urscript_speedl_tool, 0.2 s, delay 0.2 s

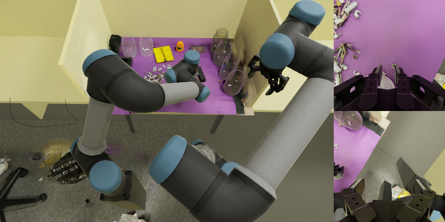R 350 592 448, -1 100 -3, 51 -2 -86, 85. L 122 966 677, 0 100 0, 23 0 -97, 23. Camera 1017, 1 87 49, 100 -1 0

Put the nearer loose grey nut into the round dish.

speedl(in_tool([0.000, 0.000, 0.000, 0.00, 0.00, 0.00]), a=5) # right
rq_move(0) # right
speedl(in_tool([0.002, -0.004, 0.001, 0.00, 0.00, 0.00]), a=5) # left
rq_move(185) # left
